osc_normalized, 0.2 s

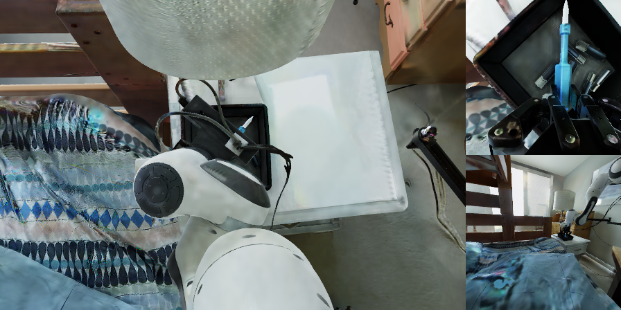R 604 -141 126, 17 -28 -95, -94 -35 -7, 22. Camera 421 -84 1034, 19 -10 -98, -51 -86 -1

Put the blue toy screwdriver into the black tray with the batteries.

[-0.002, -0.002, -0.002, 0.007, 0.006, -0.002, 0.16]
